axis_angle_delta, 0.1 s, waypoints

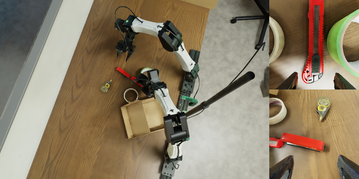R 434 -233 114, 13 76 -64, 98 -18 0, 54. L 246 -112 56, 30 -20 -93, -39 -92 7, 46. Camera 231 225 1322, 6 -23 -97, -96 -27 0

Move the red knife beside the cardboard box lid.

right position: 0.0 0.0 0.0; rotation: -0.32 -0.14 -0.94 0.9; gripper: 5.4
left position: 0.8 -0.2 -4.2; rotation: 0.78 0.60 -0.18 0.9; gripper: 4.6
